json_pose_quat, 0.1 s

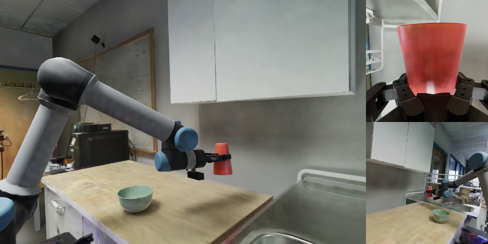R 742 -218 200, 93 -37 -4, 36 92 -12, 63. Camera -48 -690 386, 75 66 -4, 66 -75 -2
{"arm": {"position": [0.742, -0.218, 0.200], "rotation": [0.672, 0.092, 0.714, -0.174], "gripper": 0.063}}

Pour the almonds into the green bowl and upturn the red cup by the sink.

{"arm": {"position": [0.787, -0.342, 0.162], "rotation": [0.668, 0.126, 0.713, -0.169], "gripper": 0.023}}
